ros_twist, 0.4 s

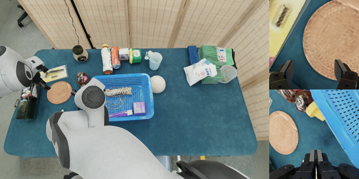R 423 282 162, 21 48 -85, -36 -77 -52, 1. L 516 561 80, 3 6 -100, -56 -82 -7, 55. Camera 228 -14 834, 38 5 -92, 10 -99 -1

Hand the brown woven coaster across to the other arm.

right_twist: {linear: {x: 0.009, y: 0.090, z: -0.085}, angular: {x: 0.00, y: -0.01, z: -0.15}}
right_gripper: {position: 0.000}
left_twist: {linear: {x: 0.006, y: 0.003, z: -0.033}, angular: {x: -0.37, y: 0.26, z: -0.05}}
left_gripper: {position: 0.055}
